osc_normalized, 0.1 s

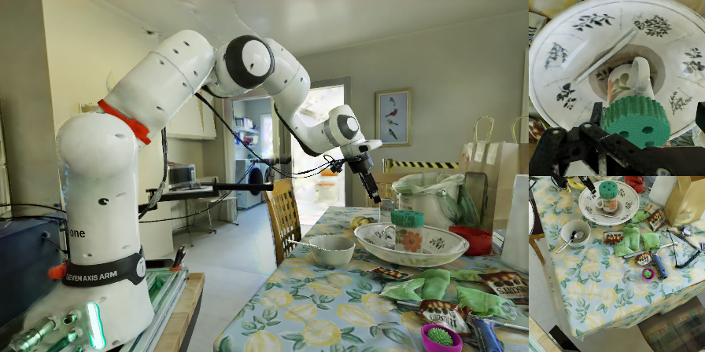R 702 368 187, 36 -11 -93, 29 96 1, 83. Camera 264 -482 355, 6 99 -8, 100 -7 -4

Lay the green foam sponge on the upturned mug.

done
